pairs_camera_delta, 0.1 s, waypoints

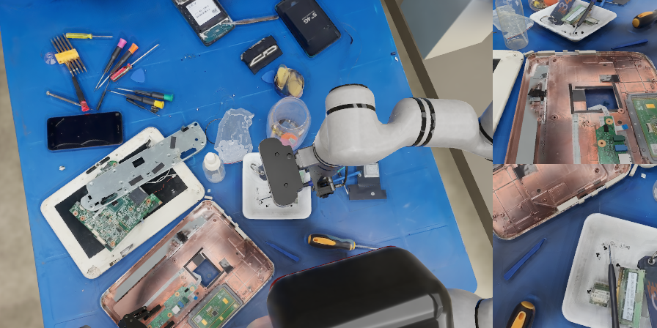R 121 24 887, 0 23 97, -29 -93 22, 32. L -156 281 889, 53 -30 80, 67 72 -18, 33. Camera 959, 0 -23 -97

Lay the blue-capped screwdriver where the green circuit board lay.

R: position x=-9 y=+3 z=+6 rotation rx=+0.2 ry=+0.1 rz=+0.0 grip=-13 | L: position x=-3 y=-1 z=-12 rotation rx=-0.5 ry=-0.6 rz=-0.2 grip=+1
